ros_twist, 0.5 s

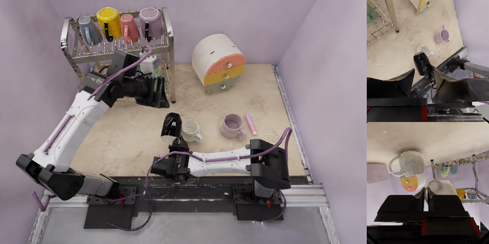R 207 24 133, 78 4 -63, 9 98 18, 7. L 278 88 299, 41 -59 -70, -45 -80 40, 57. Camera -114 10 858, 49 -1 -87, 0 -100 1

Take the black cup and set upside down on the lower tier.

right_twist: {linear: {x: -0.008, y: -0.021, z: 0.005}, angular: {x: -0.19, y: -0.23, z: 0.05}}
right_gripper: {position: 0.000}
left_twist: {linear: {x: -0.052, y: -0.006, z: -0.011}, angular: {x: 0.02, y: 0.18, z: -0.02}}
left_gripper: {position: 0.056}
